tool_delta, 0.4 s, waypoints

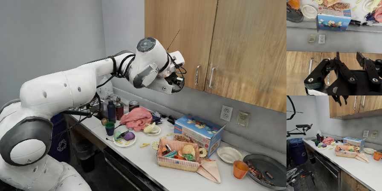R 163 278 794, 46 64 61, -80 -1 60, 48. Camera 834, 0 39 92, 100 0 0

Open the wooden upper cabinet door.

R425442482498470497501
